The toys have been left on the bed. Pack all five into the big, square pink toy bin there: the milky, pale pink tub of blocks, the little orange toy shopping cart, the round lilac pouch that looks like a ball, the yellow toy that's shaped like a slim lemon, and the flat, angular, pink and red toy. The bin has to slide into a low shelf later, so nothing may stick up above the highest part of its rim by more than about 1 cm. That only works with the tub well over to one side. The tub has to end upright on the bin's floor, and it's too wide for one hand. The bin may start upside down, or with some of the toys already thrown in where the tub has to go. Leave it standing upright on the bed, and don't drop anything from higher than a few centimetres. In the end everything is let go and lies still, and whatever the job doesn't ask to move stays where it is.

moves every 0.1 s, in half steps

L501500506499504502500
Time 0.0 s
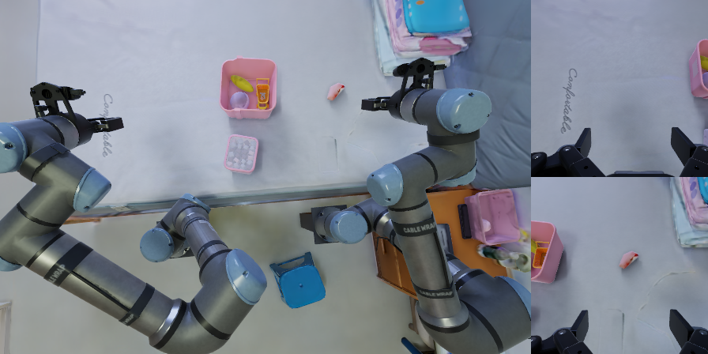C582 R593676330499588547600498507088 L395674314497587548600500505088

L501500518496514505500
L504502541494532511500
L507504572492552517500
L519510606489574524500
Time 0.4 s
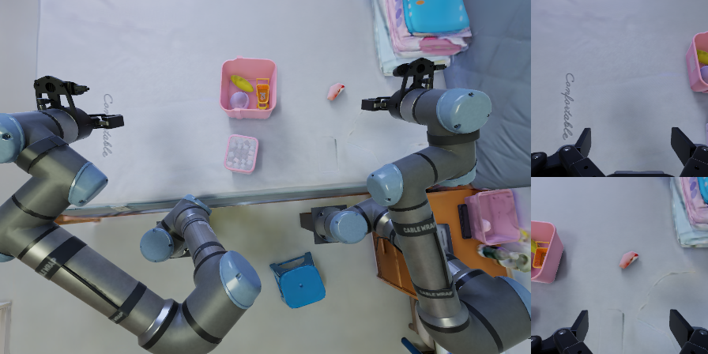C582 R593676330499588547600498507088 L396675318499588547600504494088

L533522640488594531500
L555538673487612536500
L586560702486626540500
L621584725487638543500
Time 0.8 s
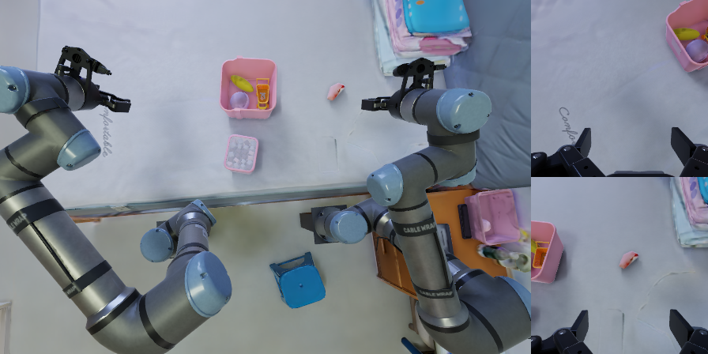C582 R593676330499588547600498507088 L401679337506591540586516451088

L606572677491610534500
L638592684493616535500
L674614687494622536500
L646596648495596529500
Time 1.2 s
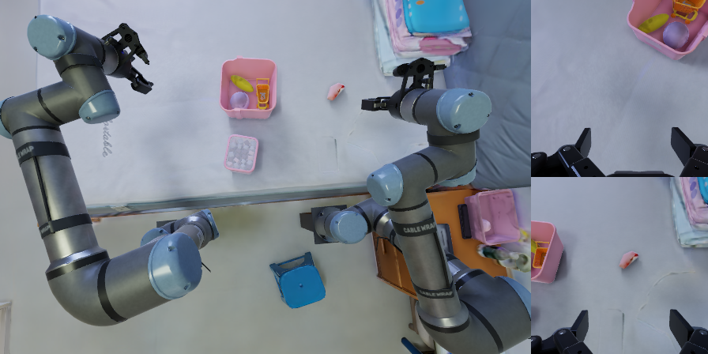C582 R593676330499588547600498507088 L417689360510594533549524416088

L685620653495608532500
L641592608497578523500
L680616613497592526500
L716638611496600528500
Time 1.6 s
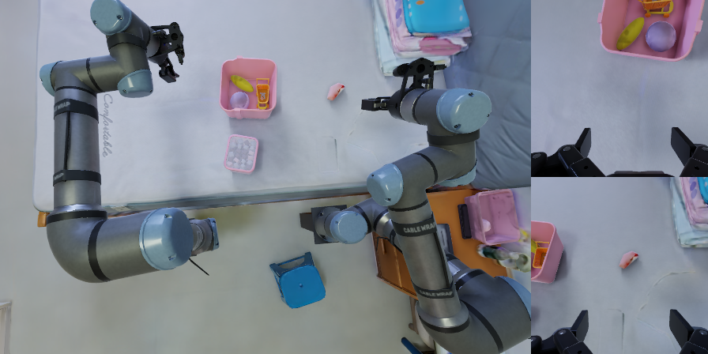C582 R593676330499588547600498507088 L437702375511596527510526404088

L679616587498582522500
L705634579499588524500
L711640564500588523500
L669612546499568517500
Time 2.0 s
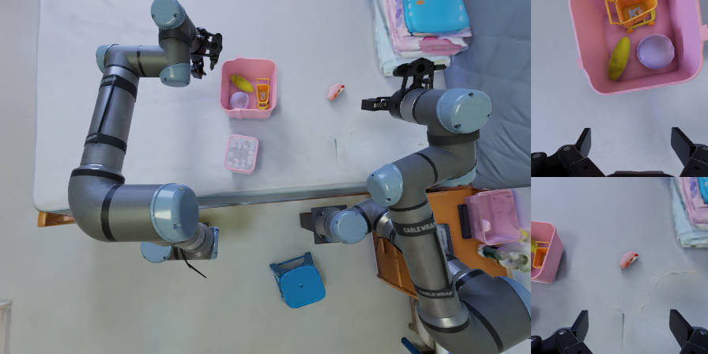C582 R593676330499588547600498507088 L461718386511597522472524407088

L670612536499566517500
L648600525500558516500
L622582517500548513500
L585558511501534508500
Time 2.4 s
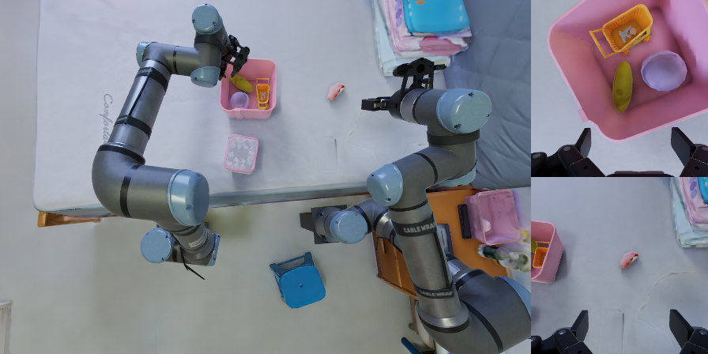C582 R593676330499588547600498507088 L479730389509598519449521417088

L553536506501520506500
L528520504500510503500
L513510503
L506506502
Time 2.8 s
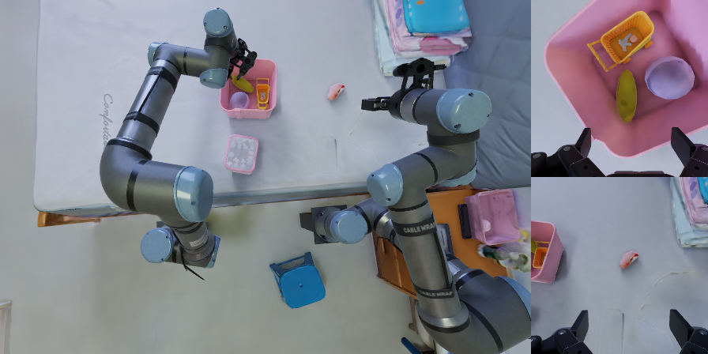C582 R593676330499588547600498507088 L484733389509598519443521420088

L503502502
hold
hold
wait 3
L500512500501500498491
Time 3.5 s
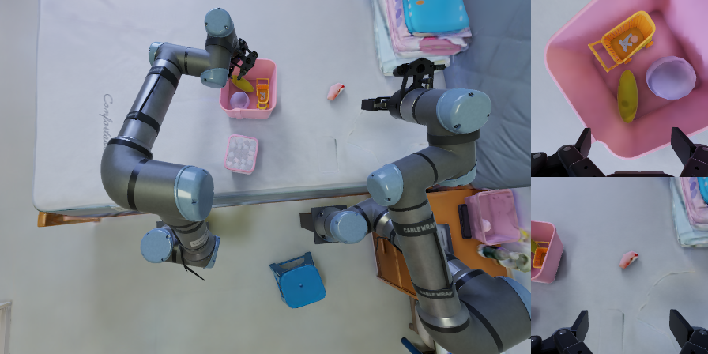C582 R593676330499588547600498507088 L484733390509598519443521421088

L500524503501500498491
L502536504501500496491
L502546504
L501550506
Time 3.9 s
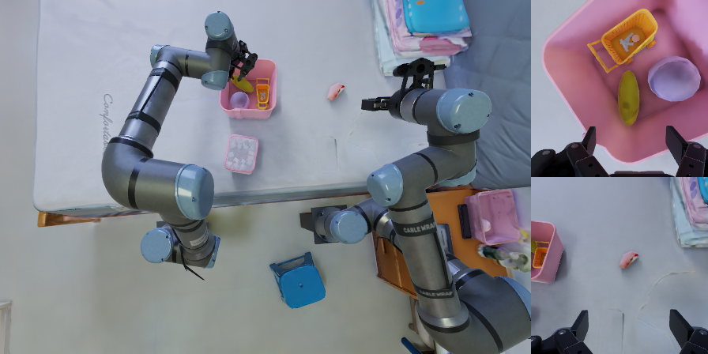C582 R593676330499588547600498507088 L484737390510598519443522421079

L501550506501500496500
L501550506
L501550506502500497492
L501550506502502497492
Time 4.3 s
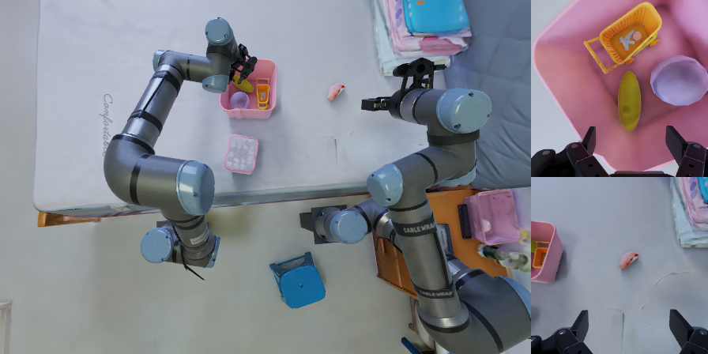C582 R593676330499588547600498507088 L485742391511597520443523421079

L501550506502502497492
L501550506
L501552506501500496500
L501552506
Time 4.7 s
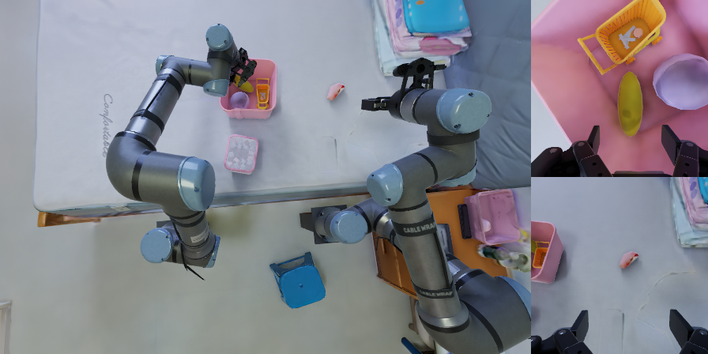C582 R593676330499588547600498507088 L485748392513597521443525422071

L502550504
L502550504501500496491
L502550504501500496491
L501550506501500496491
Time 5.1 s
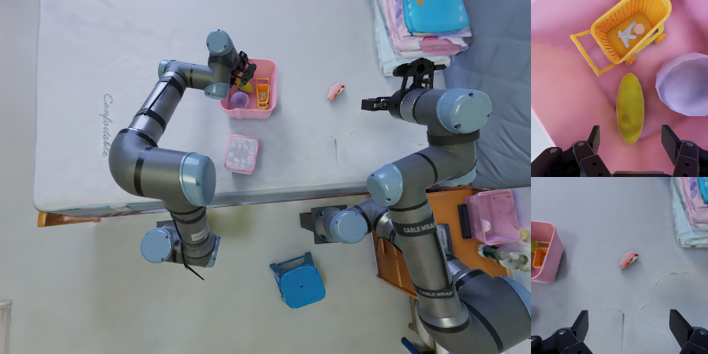C582 R593676330499588547600498507088 L485754393514597521443526422067

L501550506501500496490
L501552506501500496500
L501552506501500496500
L501550506
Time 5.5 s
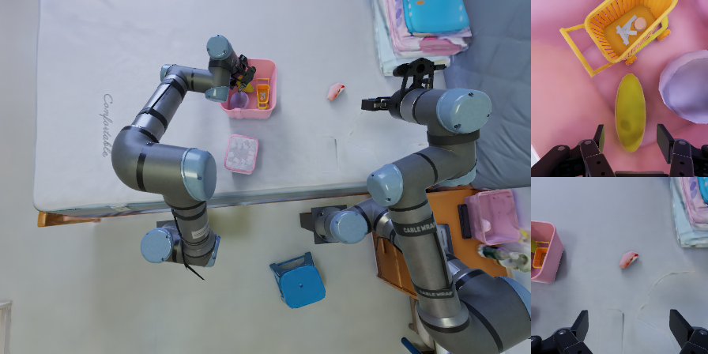C582 R593676330499588547600498507088 L486760394516596522444527422061

L502550507502500497500
L502550507
L504550508
L505550507
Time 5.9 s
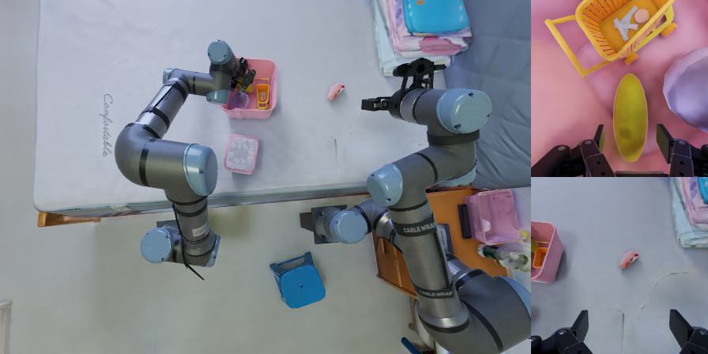C582 R593676330499588547600498507088 L486765395517596523444529422061

L505550507
L507550508
L508548506500500497500
L508542506
